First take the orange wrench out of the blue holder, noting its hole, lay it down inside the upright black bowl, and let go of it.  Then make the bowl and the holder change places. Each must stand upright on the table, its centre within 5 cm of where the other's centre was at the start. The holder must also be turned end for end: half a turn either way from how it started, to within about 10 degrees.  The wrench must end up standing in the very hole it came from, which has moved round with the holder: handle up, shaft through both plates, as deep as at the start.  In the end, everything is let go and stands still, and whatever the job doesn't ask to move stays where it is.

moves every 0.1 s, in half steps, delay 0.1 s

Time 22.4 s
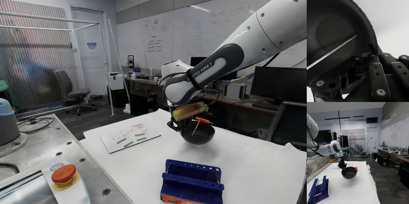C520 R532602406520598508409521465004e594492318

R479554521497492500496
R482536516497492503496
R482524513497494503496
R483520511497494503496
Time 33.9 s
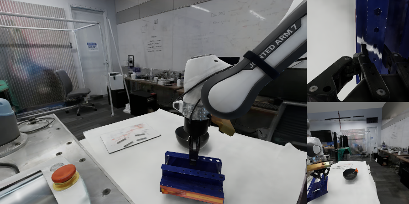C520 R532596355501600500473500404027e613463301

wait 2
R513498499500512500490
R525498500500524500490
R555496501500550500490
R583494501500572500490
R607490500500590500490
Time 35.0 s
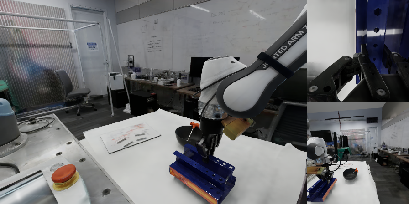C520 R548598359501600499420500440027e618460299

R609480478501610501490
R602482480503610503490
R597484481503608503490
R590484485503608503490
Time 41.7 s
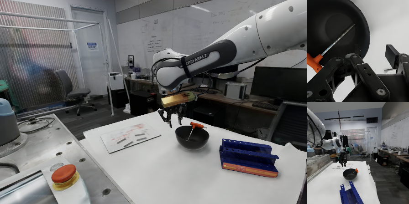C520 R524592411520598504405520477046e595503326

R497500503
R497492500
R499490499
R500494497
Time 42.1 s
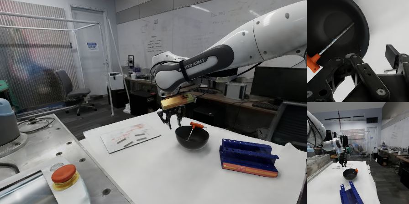C520 R523593412520598504405521476046e594505327

R501498496
R503500494
R503500494
R503500494
R504500496
R504500496
R506500497
R504498499
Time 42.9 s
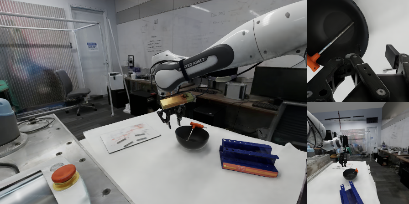C520 R523593412520598504405521476046e594505327

R504498499
R501496499
R501496499
hold
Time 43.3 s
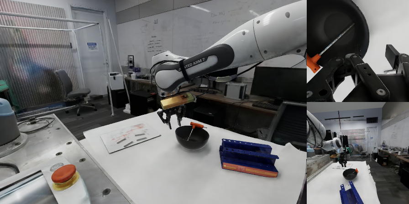C520 R523593412521598504405521476046e594505326

hold
hold
hold
R497502503
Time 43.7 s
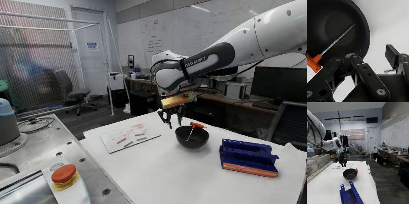C520 R524592411521598504405521476046e594504326

R497502503
R497502503
hold
hold
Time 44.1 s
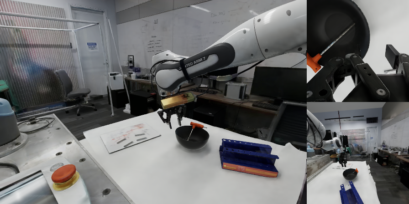C520 R524592412521598504405521476046e594504326

hold
R503524500
R507546501
R513572501
R516590501
R514584503
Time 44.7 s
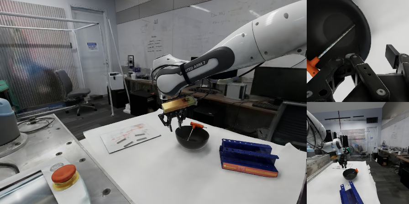C520 R525598412521598505405521476046e594504326

R511576503
R510564504
R504542504
R500524506
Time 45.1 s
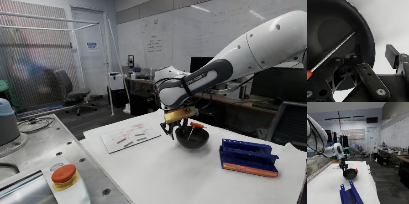C520 R527609411521598505405522476046e594507327

R499512507
R497506506
R497506506501502501460
R497506506501502501460
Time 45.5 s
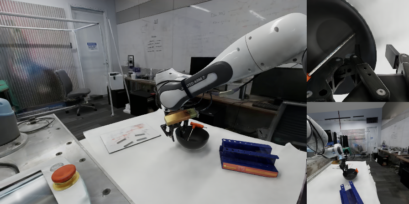C520 R527610411521598505405521476044e594507327

R497506506499502501460
R499506504499502501467
R497506503499500501477
R494504503499500501487
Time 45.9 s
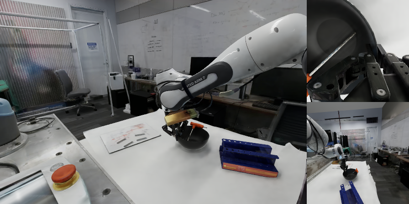C520 R528610412521598505405521477010e594507327

R493502501500500500494
R493504499500500500494
R494504497500500500495
R494504497
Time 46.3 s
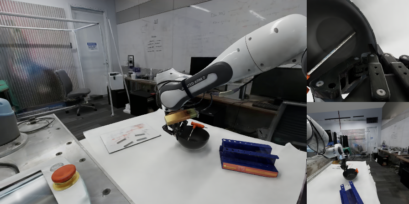C520 R528610412520598505405521477006e594508328

R497504497
R497504497
R499504499
R499480499
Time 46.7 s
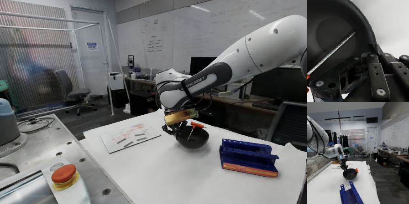C520 R527610412521598505405521477006e594508328

R499456499
R500440497
R507426499
R513434499
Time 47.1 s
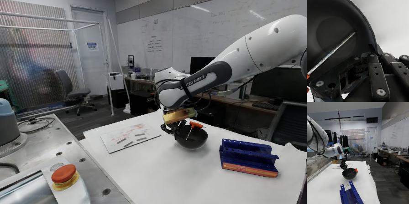C520 R525609412519598505405520477006e594508328

R517444497
R518456496
R518466496
R518468496
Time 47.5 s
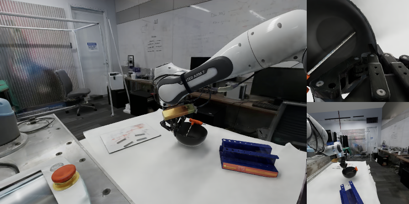C520 R525605413519598505405520478006e594507327

R518468496
R517470497
R514478497
R514490497
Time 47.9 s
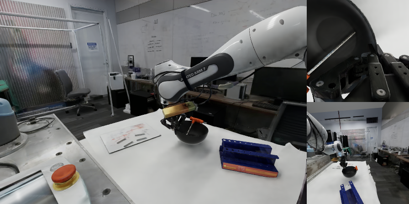C520 R525602413520598505405520478006e595505327

R511500497
R508506497
R503506500
hold
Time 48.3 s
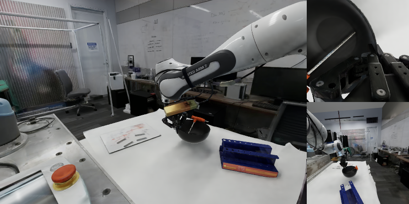C520 R527601412521598504405521478006e595503327

R494500503
R494500503
R494500503
R494500503
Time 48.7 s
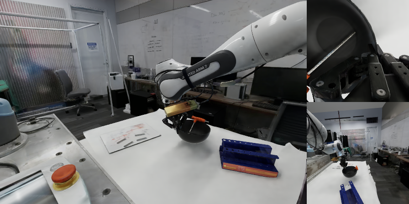C520 R528601412521598504405521477006e595503327

R496500501
hold
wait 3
R494500477
R488498455499502501495
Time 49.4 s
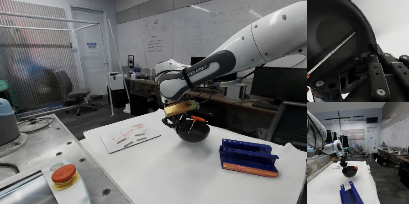C520 R527601412521598505405521477006e595503326

R477494407499506501495
R470490369500510500495
R465488336499512499495
R465486319499514499495
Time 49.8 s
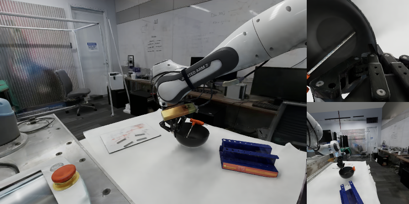C520 R523601402520598505405521478006e594497322

R469490315497514500495
R474494316499516501495
R477500319499516501495
R477504322499516501495
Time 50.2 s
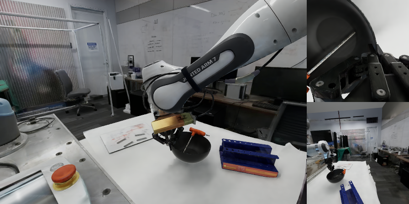C520 R515600376521598504404522483006e593487311

R477508330499514501495
R477512342499514501495
R484530383499512501495
R491548424499510501495
